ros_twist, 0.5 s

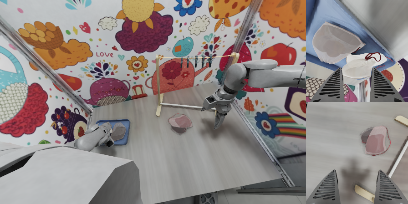R 445 -110 137, -9 15 -99, 85 52 0, 118. L 294 557 63, 35 48 -80, -81 59 1, 85. Base. Head 15 55. Camera 52 41 818, 55 24 -80, 22 -97 -14

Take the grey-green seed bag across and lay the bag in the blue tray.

right_twist: {linear: {x: 0.000, y: 0.000, z: 0.000}, angular: {x: 0.00, y: 0.00, z: 0.00}}
right_gripper: {position: 0.120}
left_twist: {linear: {x: -0.001, y: 0.004, z: -0.054}, angular: {x: 0.01, y: -0.02, z: 0.00}}
left_gripper: {position: 0.079}
cmd_vel: {linear: {x: 0.000, y: 0.000}, angular: {z: 0.000}}
head: {pan: 0.00, tilt: 0.00}
